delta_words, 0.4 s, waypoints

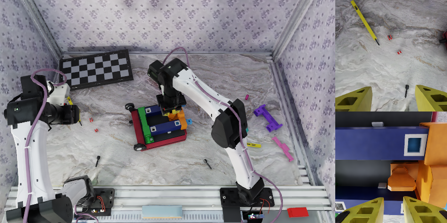R 10 813 472, -2 100 -5, 96 4 26, 19. L -343 698 395, -1 88 47, 100 0 2, 41. Camera 953, 0 86 50, 100 0 0

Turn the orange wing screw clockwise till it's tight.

R right 2 up 7 away 6 tipaway 2 ccw 53 tipleft 1 open 1 L tipaway 0 open 1
